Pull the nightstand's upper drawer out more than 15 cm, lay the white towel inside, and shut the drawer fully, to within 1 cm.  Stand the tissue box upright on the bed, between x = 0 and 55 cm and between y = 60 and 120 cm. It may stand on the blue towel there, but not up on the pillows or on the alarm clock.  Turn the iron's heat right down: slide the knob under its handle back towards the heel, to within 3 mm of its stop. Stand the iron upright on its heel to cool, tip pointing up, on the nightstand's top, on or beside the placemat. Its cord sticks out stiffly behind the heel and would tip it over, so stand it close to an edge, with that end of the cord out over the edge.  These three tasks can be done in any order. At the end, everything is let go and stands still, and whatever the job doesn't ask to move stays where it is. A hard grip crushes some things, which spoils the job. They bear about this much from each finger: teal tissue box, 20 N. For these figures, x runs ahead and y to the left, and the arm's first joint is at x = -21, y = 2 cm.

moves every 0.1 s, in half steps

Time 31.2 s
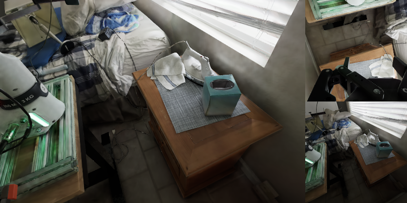C548 R460517336479596518488479597087e355443321

R522520506499514498500
R544542512496528497500
R545544514497530499500
R552554519497536499493
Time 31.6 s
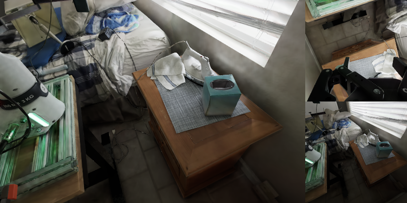C548 R465522337482597519497480598087e358442322

R559558520499542498493
R551546517499538498495
R554550518499540498500
R559554520496544497500
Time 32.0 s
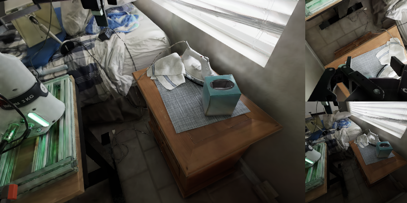C548 R473529339487597521514481597080e364440324

R551544517496538497500
R554552518497540499493
R559556520498544497493
R551546517499536498495
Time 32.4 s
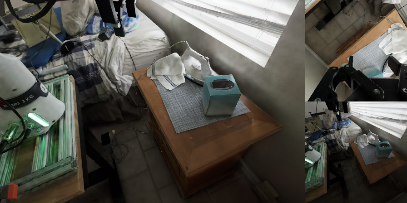C548 R480537341493598521532483593073e370438326

R554552518499538498500
R561554519496544497500
R552546515499538498500
R553552516497540499492
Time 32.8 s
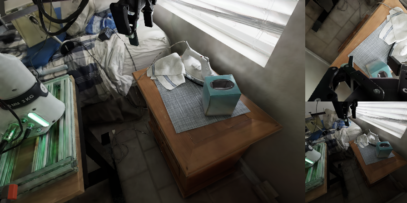C548 R488545344498598520548484586073e378437329

R560556517499544498492
R552546515499538498494
R555552517499538498500
R561556519496542497500
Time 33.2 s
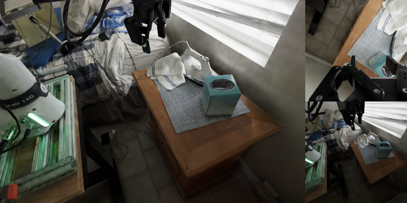C548 R495552346503598519563484576066e386436331

R554544515498536497500
R560550517497540499493
R567554517499544498493
R559544515499538498495
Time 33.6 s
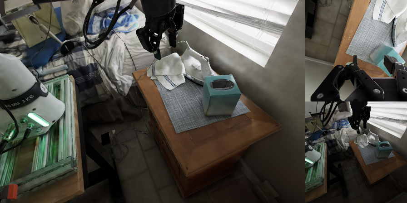C548 R503560348508598516575484564058e395437334

R565550518499540498500
R571554520499542498500
R563544518499536498500
R566550520499538498493
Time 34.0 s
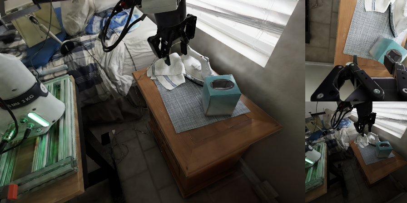C548 R510567350511599513585484550057e405439337

R572556522498544497493
R562546520498536497495
R567552522498538497500
R572556522496542497500
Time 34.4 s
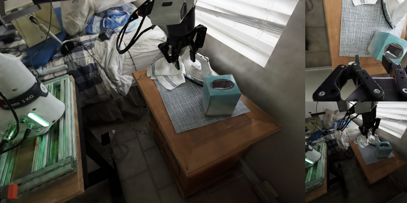C548 R518575352515598510593483533051e415442339

R563546518496536497500
R564550517496536497493
R563548515496534497493
R563546510496534497495
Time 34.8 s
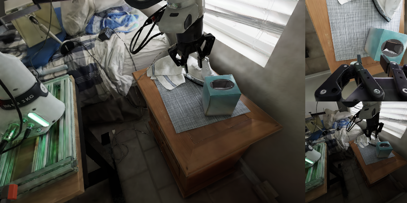C548 R525582355517598506597482516044e424446343

R550532507496526497500
R547528506496522497500
R541524504496520497500
R539520504496518497500
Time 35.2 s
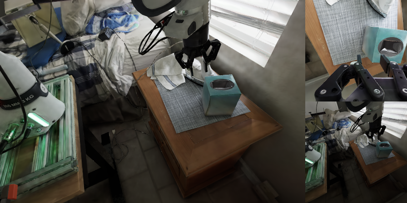C548 R529586356518598503598482507044e429450345

R534518504496516497500
R531516503496516497500
R529514502496514497500
R527512503496514497500
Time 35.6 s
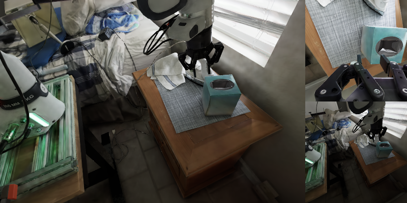C548 R532589357518598501598482500044e432452348

R527512503496512497500
R524510502498510497500
R521506500498508497500
R518502499498506497500
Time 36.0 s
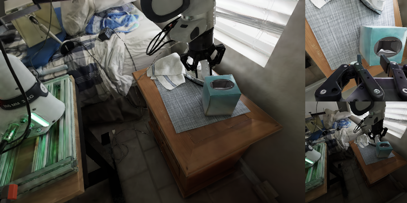C548 R535591357519598500598481496044e434454349

R513500499
R512498500
R509496500
R509496500
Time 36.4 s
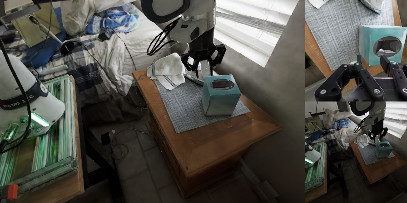C548 R535591357520598500598480495044e435454349

R509498500
R506500499
hold
hold
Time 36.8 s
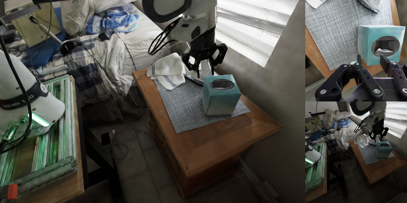C548 R536591357520598499598480494044e435455350

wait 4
R511524503
R522552506
R519550505
R522562506
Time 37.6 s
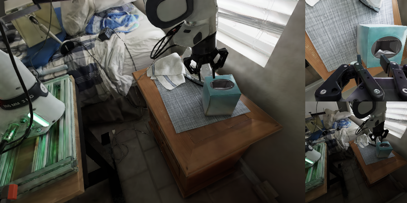C548 R538595357520598498598479495044e437457351

R521562509
R519546510
R517544509
R516540507
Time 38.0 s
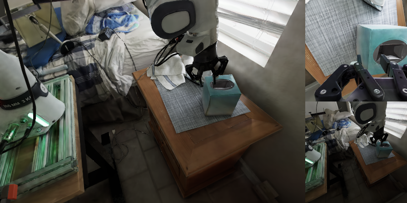C548 R540603357520598496598479495044e443463353

R513536507
R510526506
R508524507
R507520505505500502500
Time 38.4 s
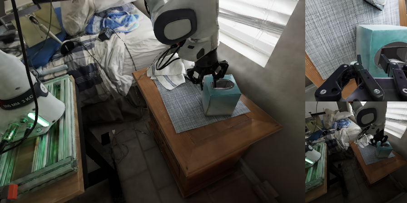C548 R541607357520598496598479495044e445466354

R506520506505500502500
R506520506505500502500
R506522506505500502500
R506522506507500501500
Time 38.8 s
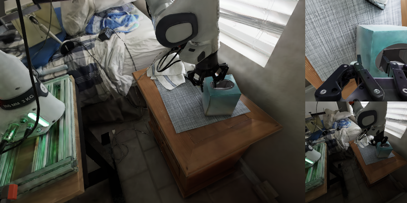C548 R542610357520598496598480495044e447468354

R506516506507500501500
R504510507507500501500
R503504505505498502500
R501502506
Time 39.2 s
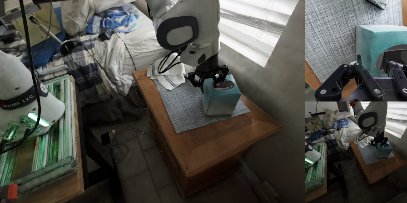C548 R542612357520598496598480494044e448469354

R501500506
R499502507
R500502504
hold
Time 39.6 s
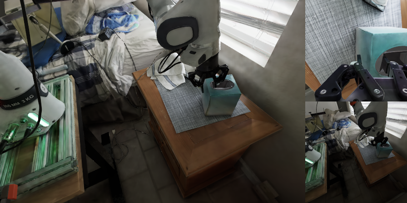C548 R542612358520598498598480494044e448469353

hold
hold
hold
hold
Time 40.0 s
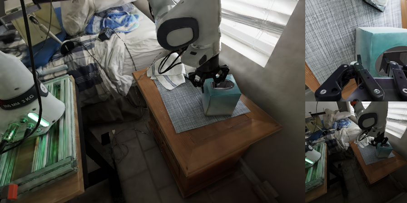C548 R543612358520598499598480495044e448469353

hold
hold
R497500499500500500474
R497500499500500500474
R497500499500500500477
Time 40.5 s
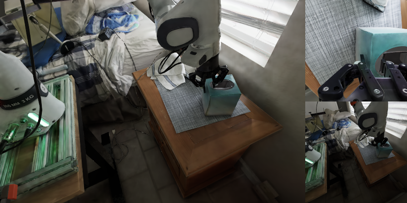C548 R543612358520598499598480495027e448469353

R497500499500500500486
hold
hold
hold
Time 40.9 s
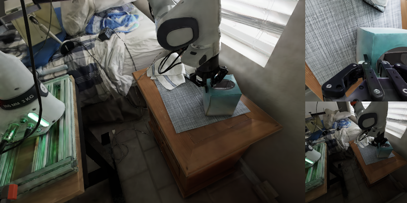C548 R543612358520598499598480495018e448469353

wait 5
R496496500501500493500
R493494499498500485500
R493490499499500478500
R489486501499500473500
R489480501499500473500
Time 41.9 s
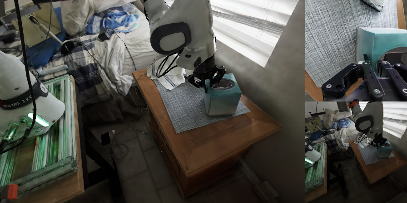C548 R542612357528596499596471495018e448469353

R489472501498502476500
R492454502499502478500
R495436503498502480500
R497410502499502482500
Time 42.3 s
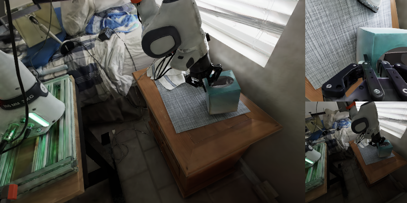C548 R542609358537593498593463496018e446467355

R496390500499502487500
R494408501501502490500
R491434500501502493500
R487464501
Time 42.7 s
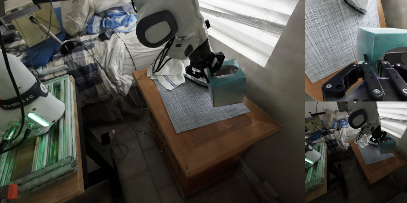C548 R543599358542591498591458495018e441462355

R488482500
R491488500
R496486500
R497484502
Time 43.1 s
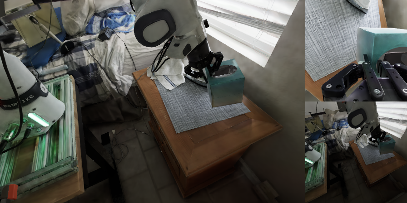C548 R541598358542591497591458496018e440461355

R499486503
R499490503
hold
hold
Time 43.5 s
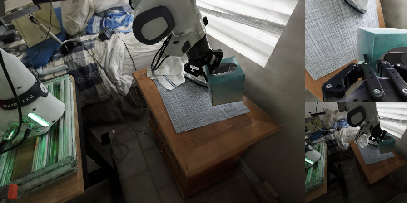C548 R541596358542591498591458496018e438460355

hold
hold
hold
hold
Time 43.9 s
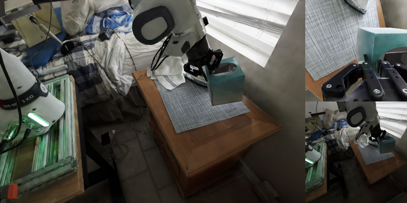C548 R541596358542591498591458495018e438459355

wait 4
R496458514500494500500
R490412526499488498500
R482370538499482498500
R469344543501480502500
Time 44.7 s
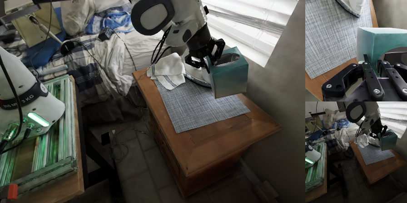C548 R542589361544590498590455498018e434456356

R455346551502478503500
R445358554502476503500
R436386566500474504500
R430410576500474504500
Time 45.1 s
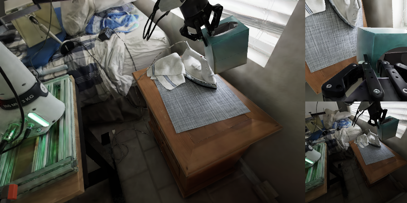C548 R538565371545589504589455509018e418445351

R431442582500476504500
R434462583499478503500
R442476576499480503500
R445486574497480504500
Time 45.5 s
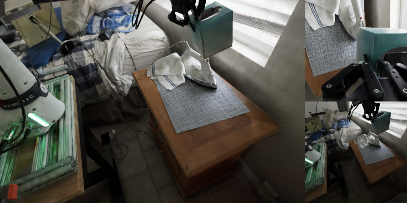C548 R529559385544589510587455519018e411441348

R448492575497480504500
R448494579499480503500
R460494559499486503500
R459494562498484501500
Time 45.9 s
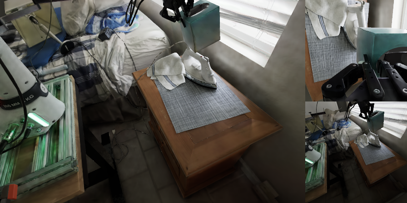C548 R523559396542590514586456526018e409441349

R458492565498484501500
R454492577498482501500
R462492563498484501500
R460492564498484501500
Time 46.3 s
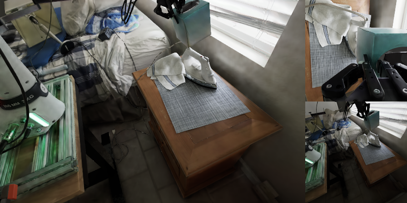C548 R518559407541590517583456533018e408441350

R461492565498484501500
R457492575498482501500
R465492561498486501500
R466492565498484501500
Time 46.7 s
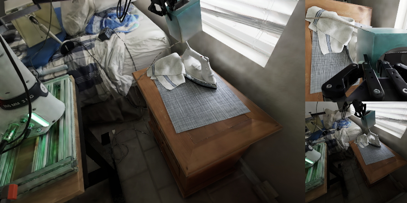C548 R511559417539590520580456540018e407441352

R466492570498484501500
R463492581498480501500
R473492566498484501500
R472494569498484501500
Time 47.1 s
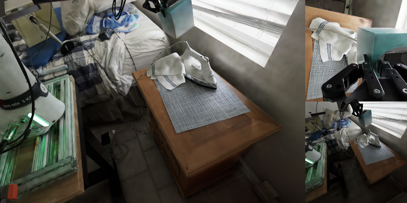C548 R505559427538589524577455545018e406441353

R474498572496482500500
R469500584496480500500
R477502570496484500500
R477506573496482500500
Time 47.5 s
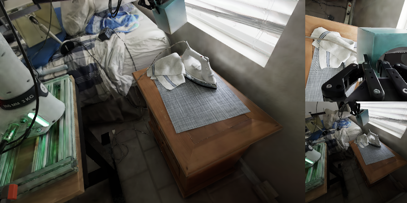C548 R499558438536589527573455551018e405441355

R479510576497482502500
R473512586497480502500
R480510571497482502500
R479514574494482501500
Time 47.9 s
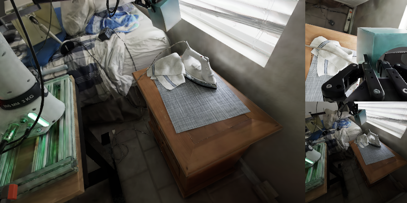C548 R495559447534589529570455555018e406442359

R477516577494480501500
R473520586494478501500
R481518573494482501500
R479522574494482501500
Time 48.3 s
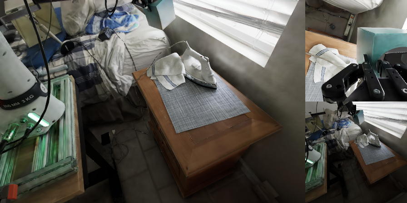C548 R489561458532590531566456561018e407445364

R480526578494482501500
R473528586495480503500
R479524574495482503500
R479528576495482503500
